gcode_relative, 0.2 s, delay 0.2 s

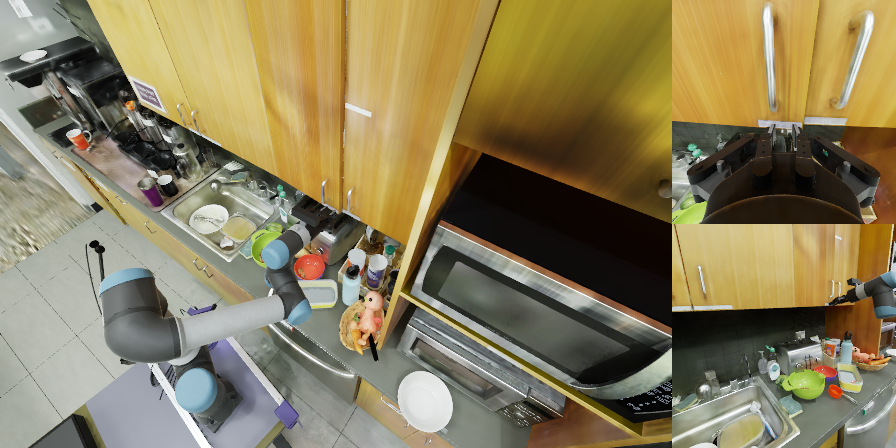R 654 -38 478, 96 4 -27, 4 -100 0, 28. Camera 80 -481 1316, 51 36 -78, 58 -81 0

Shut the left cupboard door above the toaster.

G91 G1 X-0.6 Y0.5 Z-0.8 A0.0 B0.2 C-0.1 S28.0
